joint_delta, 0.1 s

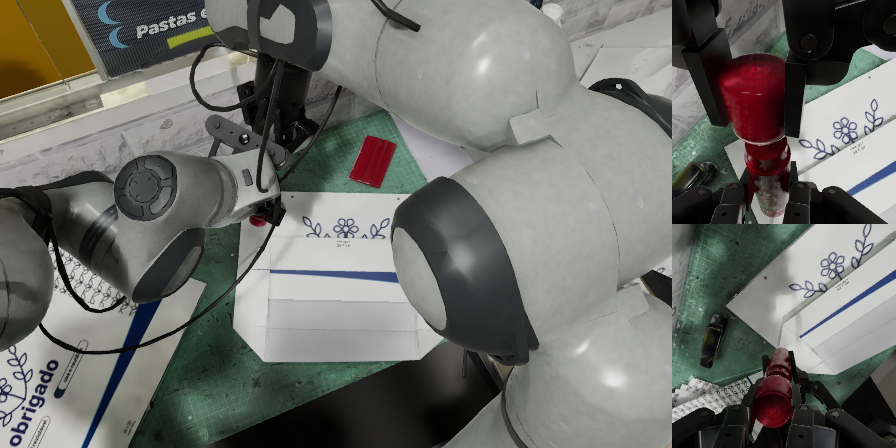R joints 0 9 0 -115 21 110 55, 521 -131 238, -21 33 -92, -90 -43 6, 30. L joints 33 24 -56 -138 45 176 -7, 502 -104 154, 30 -41 -86, -81 -58 -1, 30. Camera 19 -14 1019, 41 -18 -89, -41 -91 0

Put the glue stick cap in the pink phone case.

R497497498513495483503470 L499502501500500506503470
